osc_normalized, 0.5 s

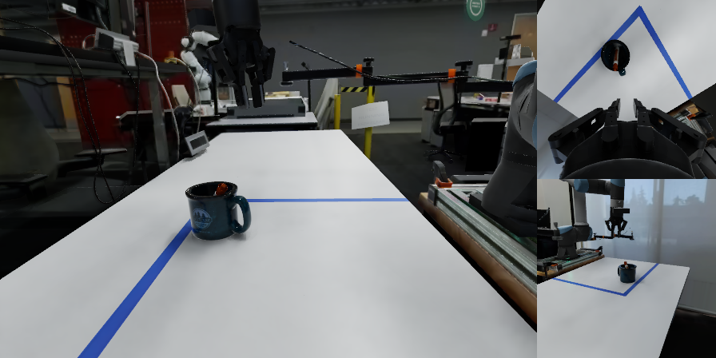R 463 -50 268, -12 9 -99, -66 -75 1, 27. Camera 382 501 286, 10 -95 -29, -100 -9 -4

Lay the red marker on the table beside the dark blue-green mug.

[0.370, -0.120, -0.466, 0.098, 0.104, 0.003, 0.37]
